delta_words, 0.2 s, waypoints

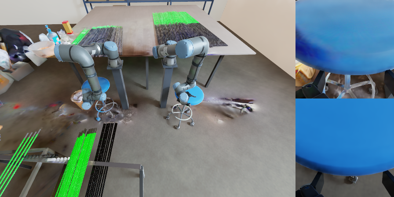R 395 1038 802, 28 86 43, 84 0 -54, 88. L -626 1036 916, -15 50 85, 98 0 17, 87. Camera 759, 0 76 65, 100 0 0

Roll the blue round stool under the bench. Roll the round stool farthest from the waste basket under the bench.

R right 55 away 37 ccw 5 tipright 1 L left 4 away 37 ccw 1 close 1
